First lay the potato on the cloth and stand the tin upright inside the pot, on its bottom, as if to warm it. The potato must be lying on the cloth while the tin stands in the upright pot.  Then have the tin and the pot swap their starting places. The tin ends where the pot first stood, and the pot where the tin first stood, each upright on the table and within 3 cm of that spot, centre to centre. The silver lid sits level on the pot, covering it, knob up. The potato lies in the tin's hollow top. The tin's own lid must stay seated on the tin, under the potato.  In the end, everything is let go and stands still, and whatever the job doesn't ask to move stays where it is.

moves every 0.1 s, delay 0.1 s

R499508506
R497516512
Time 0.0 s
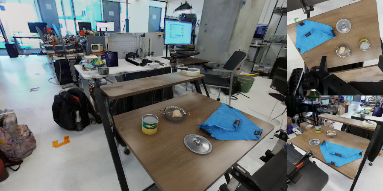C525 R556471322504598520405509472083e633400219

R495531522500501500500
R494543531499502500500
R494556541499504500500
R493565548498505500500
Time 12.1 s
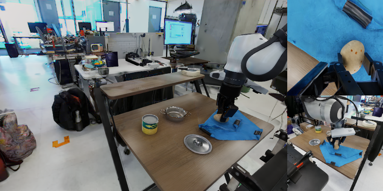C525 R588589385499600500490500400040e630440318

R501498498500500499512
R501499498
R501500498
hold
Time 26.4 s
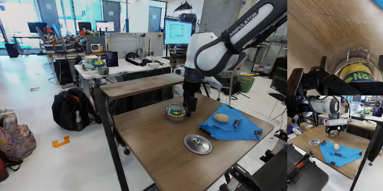C525 R552590395499600500489500401083e610453321

R503496491499497499500
R502494494500497499500
R502494494500497499500
R502494494500497499500
R502494495
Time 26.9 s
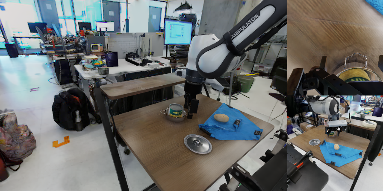C525 R553591394499600500490500401083e611453321

R503495496
R503496498
R503499499
hold
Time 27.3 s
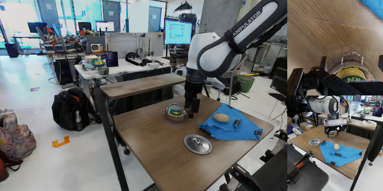C525 R553590393500600500492500400083e610451321

hold
R498502500
R498501500
R498501500
R498501501
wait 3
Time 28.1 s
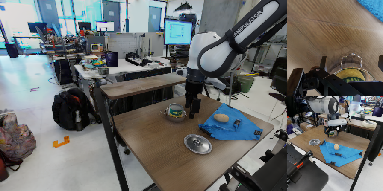C525 R554590392501600500492500400083e610450321

hold
R499501501500500501460
R499501501500500501460
R499501501500500500460
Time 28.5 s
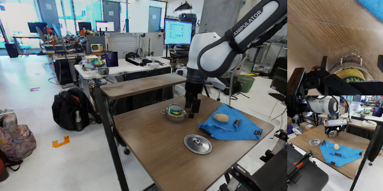C525 R554589392500600500492500400076e610450321

R500501501500500500460
R500501501500500500460
R500501501500500500460
R500501501500500500460
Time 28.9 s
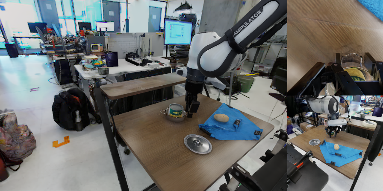C525 R554589392500600500492500400039e610450321

R500501501500500500464
R500501501500500500464
R500501501500500500464
hold
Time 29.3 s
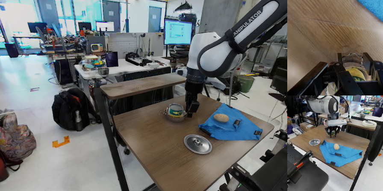C525 R554589392500600500492500400036e610450320

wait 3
R497492494
R495482486
R482479476
R469476465
R456479458
R448484454
R447489451
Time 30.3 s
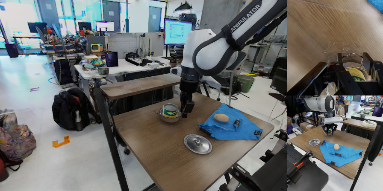C525 R544587386499600500494500400036e606448319

R449492450
R458496455500503499490
R465500460500503499490
R479504472501503500490
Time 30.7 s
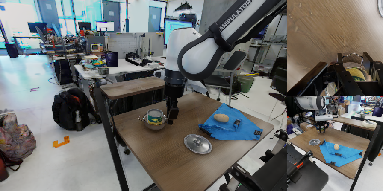C525 R526587373500600499495499400036e597448316

R489509482501504500490
R498507491501504500490
R503504495501503500490
R503500498501503499490
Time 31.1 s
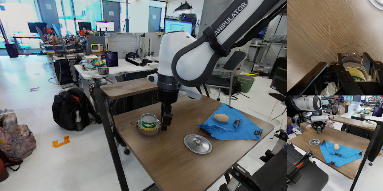C525 R521589368499600499494499400036e594449314

R503500497501503499490
R503500497501503499490
R503500497501503499490
R503500497
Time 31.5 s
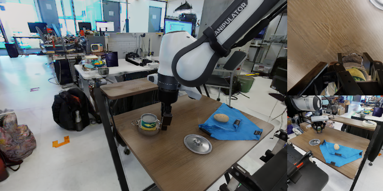C525 R521589368499600499493499400036e594449314

R503500497
R503500497
R503500497
R503500497
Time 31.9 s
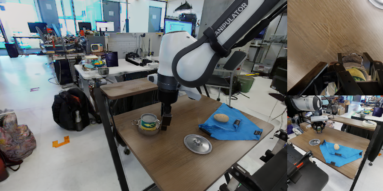C525 R521589368499600500491500400036e593449314

R503500497
R503500497
R503500497
R503500498
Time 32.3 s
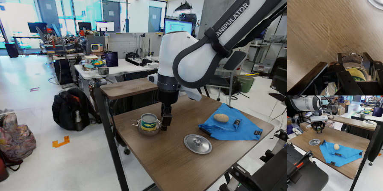C525 R521589368500600500492500400036e593448314

R502500498499500500540
R502500499499500500540
R501500500499500500540
R499498502500500500539
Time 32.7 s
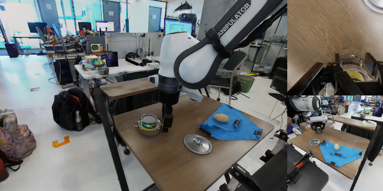C525 R523590366501600500492500400049e593448314

R496495505500500501530
R495495505500500501521
R495495505500500501512
R495496504
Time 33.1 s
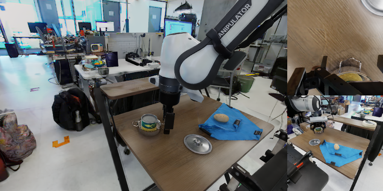C525 R523590366501600500492500400082e593448314

R496497502
R497499500
hold
hold
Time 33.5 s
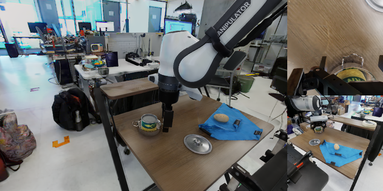C525 R522589367500600500492500400083e593448314

hold
hold
hold
R496492499
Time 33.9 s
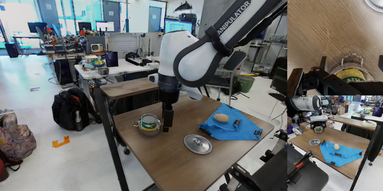C525 R522589367500600500491500400083e594448314

R492483498
R475486501
R460490505
R456497507
R455505507
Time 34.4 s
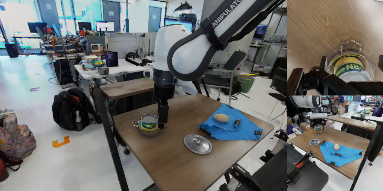C525 R516585368500600499492499400083e592448313

R468510505
R481512505
R491510505
R496507505
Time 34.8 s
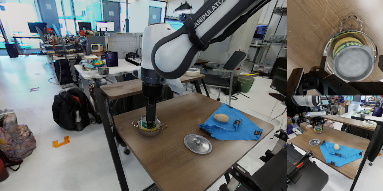C525 R507585368500600499492499400083e587453313

R497505504
R498504502
R498503501
R498503500
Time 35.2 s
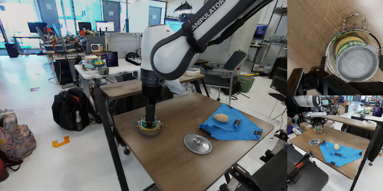C525 R507586369500600499491499400083e587454313

R499502500
hold
hold
R502500501
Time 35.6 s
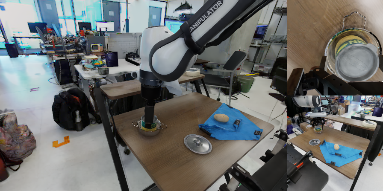C525 R506587369500600499492499400083e586455313

R502499501
hold
hold
hold
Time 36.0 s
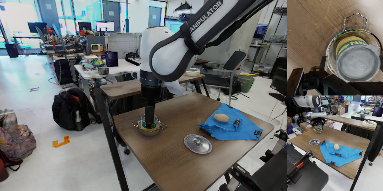C525 R506587370500600499492499400083e586455313

hold
R500499500500500500460
R500499500500500500460
R500499500500500500460
R500499500500500500460
